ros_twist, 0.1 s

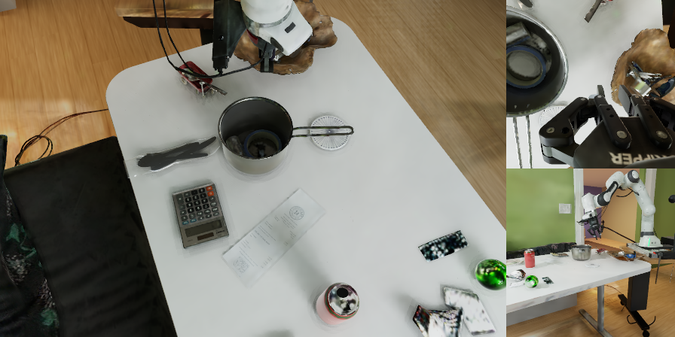R 509 164 180, -30 3 -95, -96 1 30, 29. Camera 1125 140 823, -46 0 -89, -2 100 1

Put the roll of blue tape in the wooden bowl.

twist: {linear: {x: 0.139, y: -0.049, z: -0.007}, angular: {x: 0.07, y: 0.05, z: 0.49}}
gripper: {position: 0.028}
